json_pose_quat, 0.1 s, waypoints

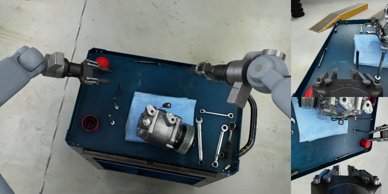R 570 -79 205, 27 58 -77, 0 80 61, 21. L 557 197 68, 19 -83 -53, -98 -16 -11, 33. Camera 129 -8 1160, 32 6 -94, 18 -98 0
{"right": {"position": [0.570, -0.079, 0.205], "rotation": [0.129, 0.043, 0.939, 0.317], "gripper": 0.021}, "left": {"position": [0.557, 0.197, 0.068], "rotation": [0.275, 0.649, -0.587, 0.399], "gripper": 0.033}}

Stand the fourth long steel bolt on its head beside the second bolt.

{"right": {"rotation": [0.130, 0.044, 0.938, 0.319]}, "left": {"position": [0.566, 0.192, 0.068], "rotation": [0.255, 0.649, -0.600, 0.392], "gripper": 0.031}}
